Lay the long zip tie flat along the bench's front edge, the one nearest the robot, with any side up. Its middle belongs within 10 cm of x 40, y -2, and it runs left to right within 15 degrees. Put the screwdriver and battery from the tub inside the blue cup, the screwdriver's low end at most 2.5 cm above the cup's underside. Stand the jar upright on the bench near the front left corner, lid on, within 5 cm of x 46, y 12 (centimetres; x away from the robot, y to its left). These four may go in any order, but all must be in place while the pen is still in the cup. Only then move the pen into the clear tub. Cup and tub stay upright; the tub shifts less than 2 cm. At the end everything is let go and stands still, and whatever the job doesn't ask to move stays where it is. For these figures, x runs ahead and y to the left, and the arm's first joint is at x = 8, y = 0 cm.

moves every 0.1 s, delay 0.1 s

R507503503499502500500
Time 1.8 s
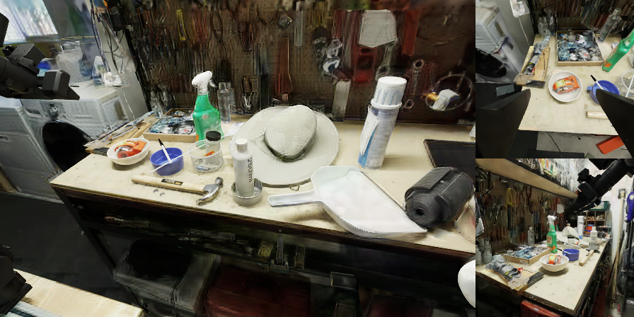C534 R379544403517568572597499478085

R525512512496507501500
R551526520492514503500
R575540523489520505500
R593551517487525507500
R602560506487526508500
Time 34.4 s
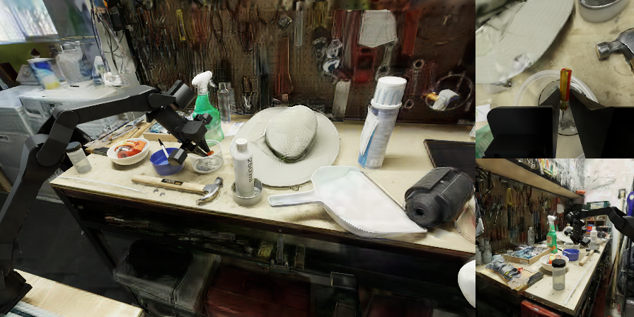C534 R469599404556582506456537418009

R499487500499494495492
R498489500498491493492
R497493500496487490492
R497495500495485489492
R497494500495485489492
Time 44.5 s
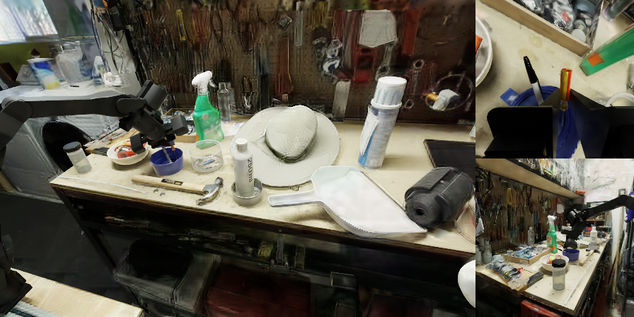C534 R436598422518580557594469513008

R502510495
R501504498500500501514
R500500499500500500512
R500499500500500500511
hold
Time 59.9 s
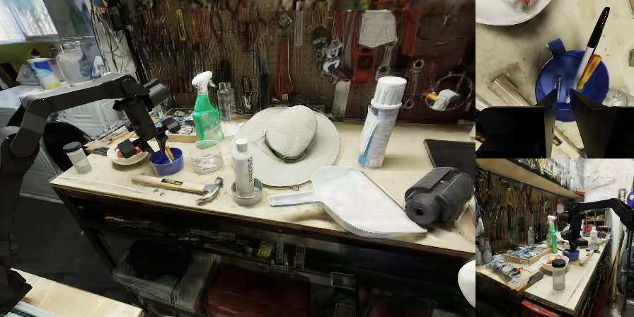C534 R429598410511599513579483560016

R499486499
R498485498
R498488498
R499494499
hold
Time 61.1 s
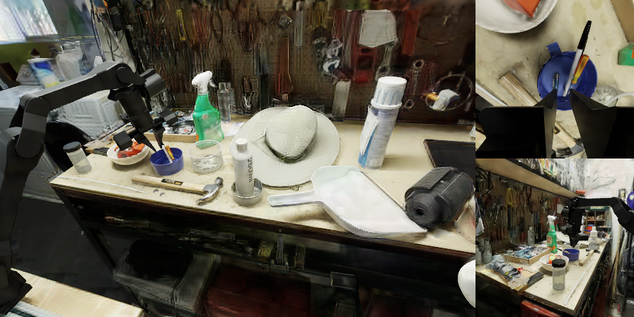C534 R428592411512598516579481558016

R497500513507503500500
R497500514508504500500
R497499515508504500500
R496499514508504501500
R496501514508504501500
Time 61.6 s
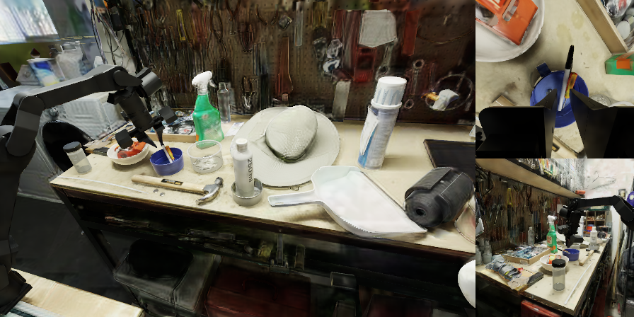C534 R426593419513595528583474549016

R497503515507504500500
R499504515506504500500
R498504514507503500500
R500507511505502500500
R501511508
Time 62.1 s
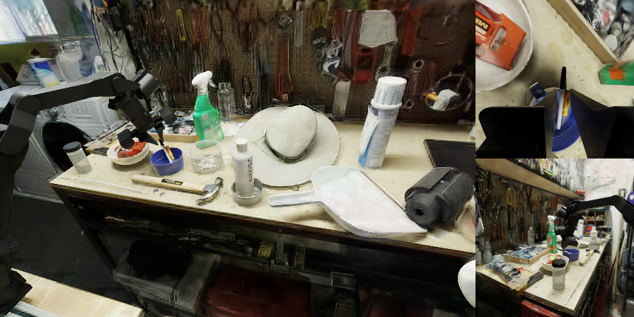C534 R426596425516592537586469541016

R502513506
R501509504
R500504501500500500495
R500499500500500500495
R500499500500500500492
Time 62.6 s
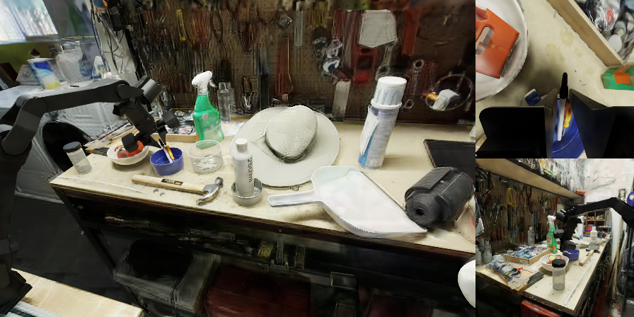C534 R426599426516592537586469541009

R500499500500500500495
R500500500500500500495
R500500500500500500495
R500500500500500500495
R500500500500500500495
R500494500500500500505
R500488499501500499500
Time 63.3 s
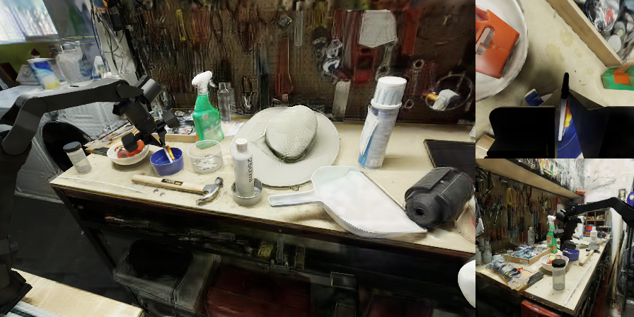C534 R426598426515592537586469541007

R500484499
R500485499502500499500
R500487500
R499488500
R499486500502500499500
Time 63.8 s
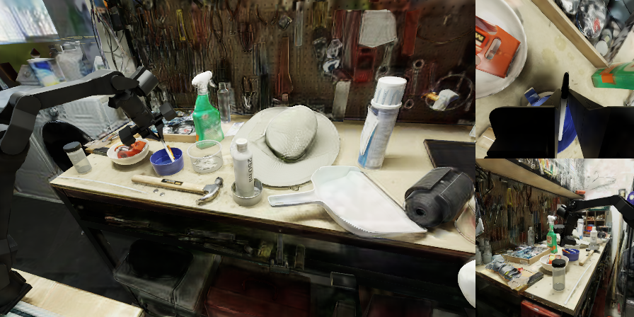C534 R426591426517591539585467540007

R499485500
R500485499502500499500
R500484499502500499500
R499485499502500499500
R500488500
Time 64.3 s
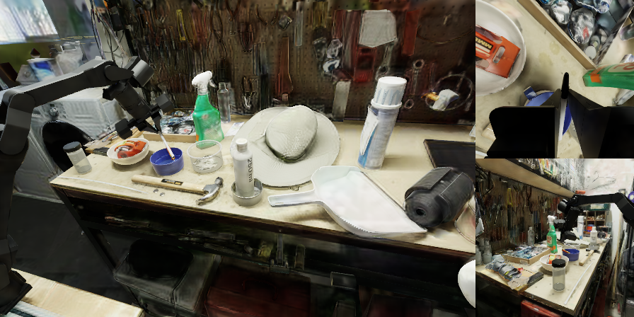C534 R426583426519589542585464539007

R500488500502500499500
R500487500502500499500
R499485500502500498500
R499489500
R499495500
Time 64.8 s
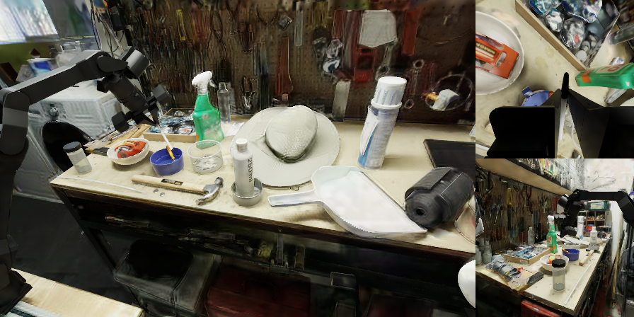C534 R426577427521587544584461538007

hold
hold
hold
R508500501503500500500
R528499504508499498500
R553497504513498495500
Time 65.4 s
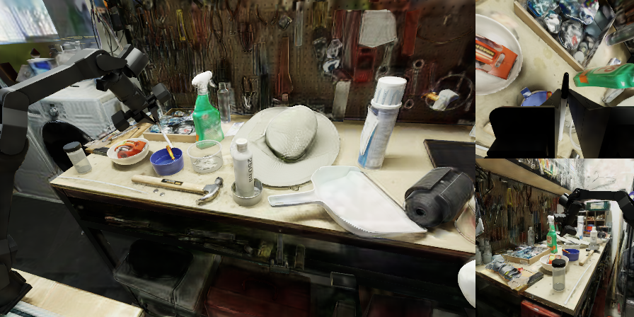C534 R430577427521585548584459536007

R566494500515497492500
R562495495513497491500
R543495494509498493500
R518497498504499496500
R502500501
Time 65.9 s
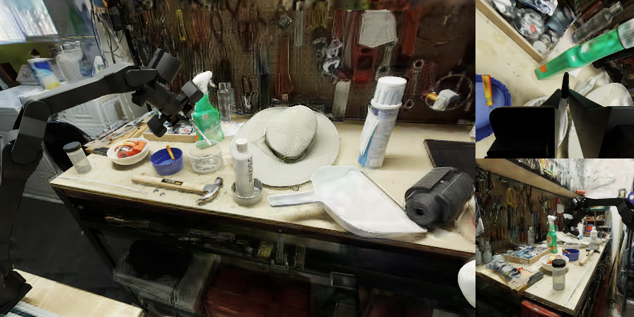C534 R455575425528571564577443529007

hold
hold
hold
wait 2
R500506500499500502500
R501512500498500503500
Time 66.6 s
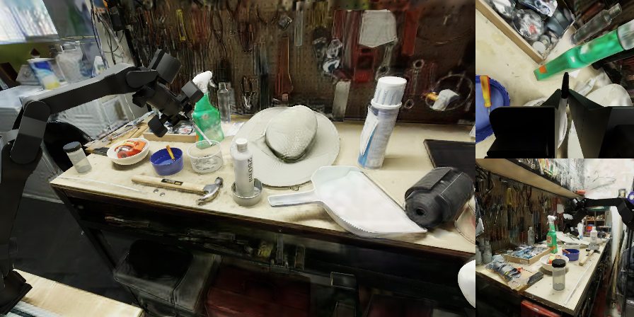C534 R454576426528572564577444530007

R501516499497500503500
R501513499497500502500
R501513499497500502500
R501514499497500503500
R501515499497500503500
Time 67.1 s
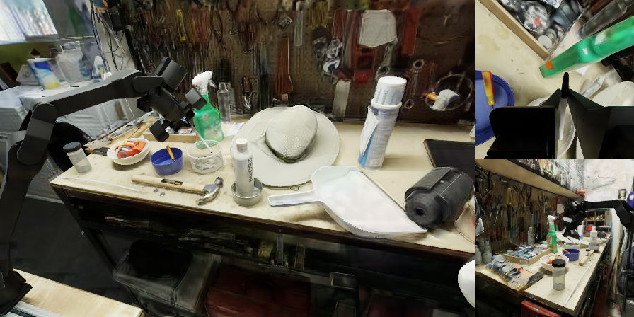C534 R455583425524576560580449532007

R501514499497500503500
R502513498498500502500
R503514497498500502500
R502512497498500502500
R503510497498500502500
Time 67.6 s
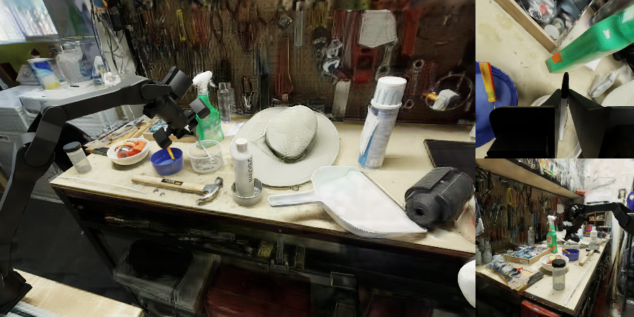C534 R456589424521579557582454534007

R504511496498500502500
R502507498499500501514
R501503499499500500513
R500500500500500500509
hold
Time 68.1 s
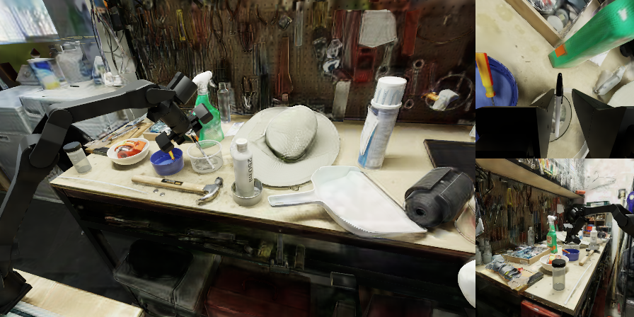C534 R456592423520581555583456534018

hold
hold
hold
R500494498
R498489496501500499500
R498485495
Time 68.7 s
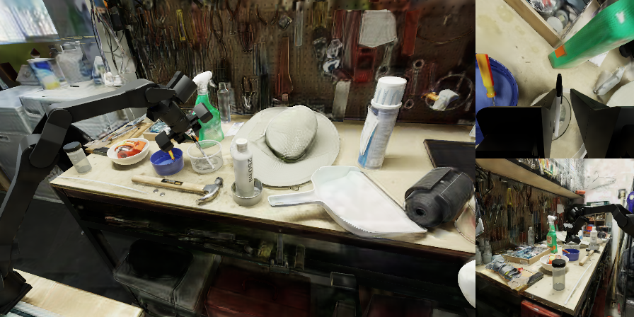C534 R456590422520580556583455534018

R498486495501500499500
R498485496502500498500
R498489497
R499491497501500499532
R499488497502500498532
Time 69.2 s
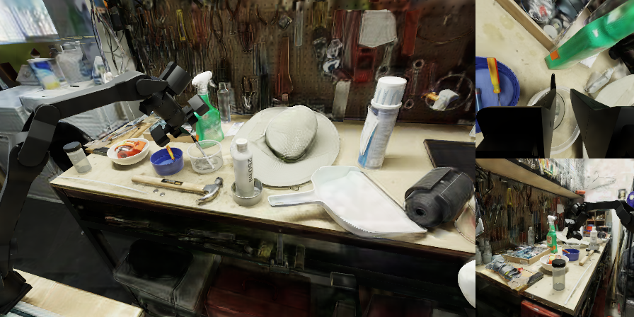C534 R455584421522579558582453533031

R499485497503500498519
R499484498503500497500
R499485498502500497500
R499486497502500498500
R499485497502500498500
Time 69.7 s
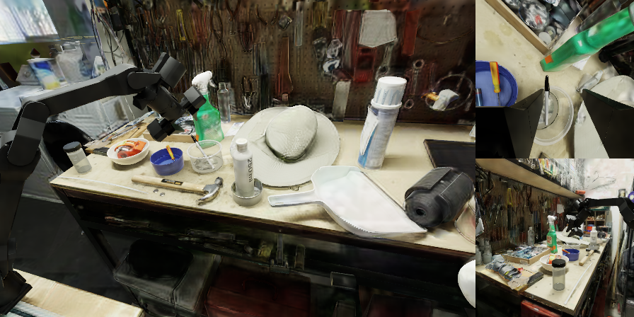C534 R455577420526575561579448531049

R499488498502500498500
R499487498502500498500
R499486497502500498500
R499485498503500497500
R499484498503500497500
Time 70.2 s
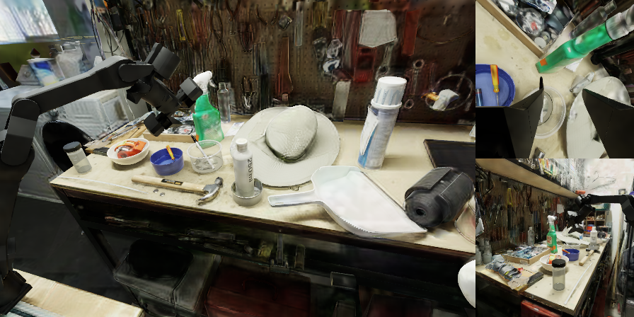C534 R455570418528572564577444529049

R500489498
R500495499
hold
hold
hold
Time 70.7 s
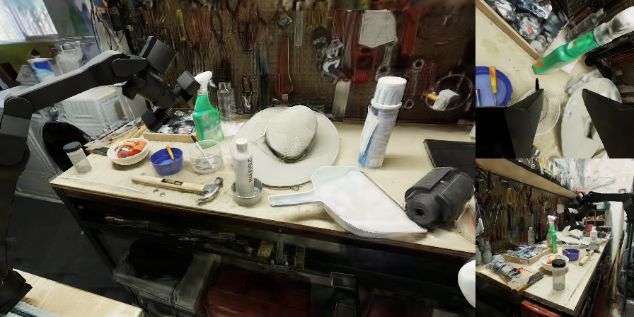C534 R455567418529570565577442528049

R496500498
R486497495500502502500
R473493491499505504500
R460490485498507506500
R451490478498508507500
R445494471498509507500
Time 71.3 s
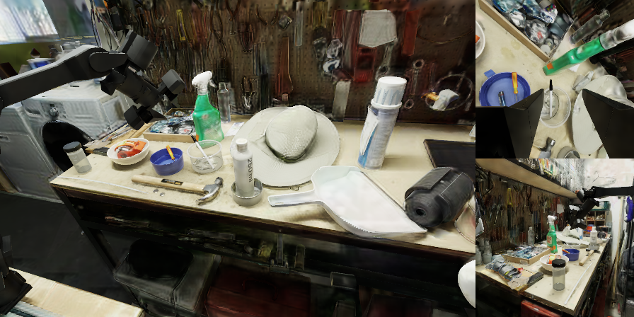C534 R437563411530574560583449522049

R443498465497510507500
R444503462497511507500
R448507460498511506500
R455511461498510505500
R463513465498508504500
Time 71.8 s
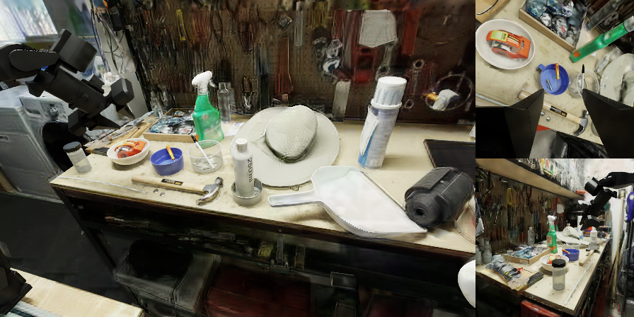C534 R413563394532579551590457510049

R473511473499506502500
R485507483500504501500
R495503492
R499500498
hold
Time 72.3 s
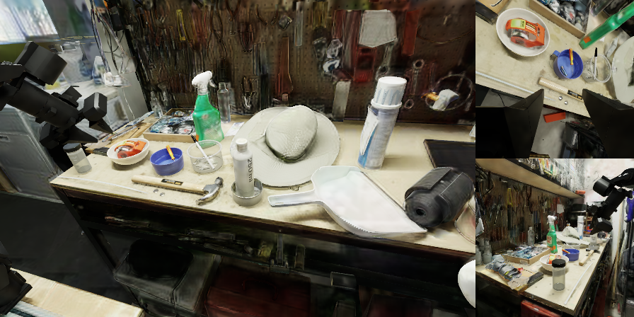C534 R406566386534581548591459505049

hold
hold
hold
hold
hold
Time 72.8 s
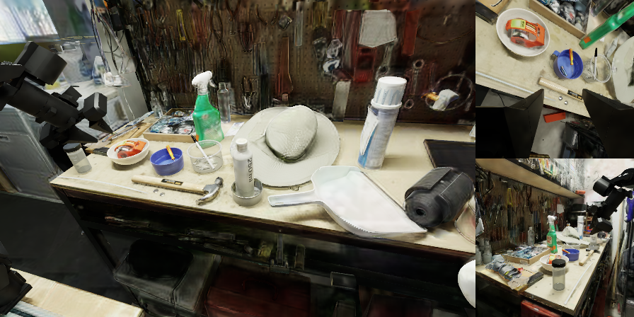C534 R405566386534581548591459505049

hold
hold
hold
hold
hold
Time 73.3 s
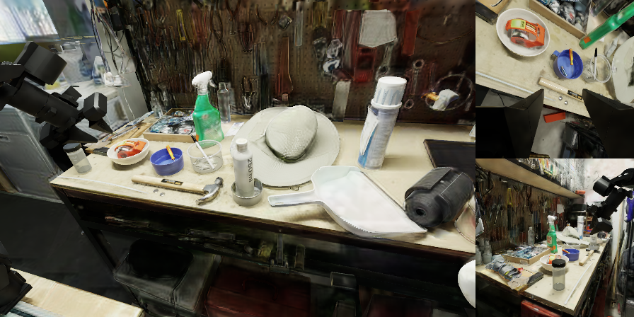C534 R405566386534581548591459505049

hold
hold
hold
hold
hold
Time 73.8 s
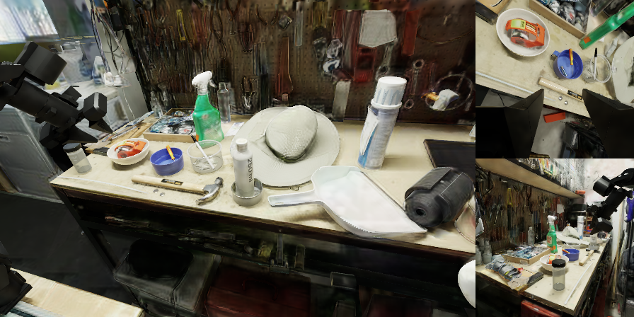C534 R405566386534581549591459505049

done
